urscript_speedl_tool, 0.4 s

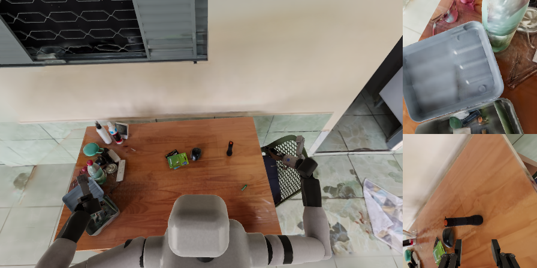R 335 1050 613, -48 58 66, 56 78 -28, 39. L -562 1142 341, -32 92 22, 84 17 51, 44. Camera 1250, -2 82 57, 100 2 0

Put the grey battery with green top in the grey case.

speedl(in_tool([0.000, 0.000, 0.000, 0.00, 0.00, 0.00]), a=5) # right
rq_move(109) # right
speedl(in_tool([-0.047, 0.022, 0.121, 0.00, -0.01, 0.00]), a=5) # left
rq_move(255) # left
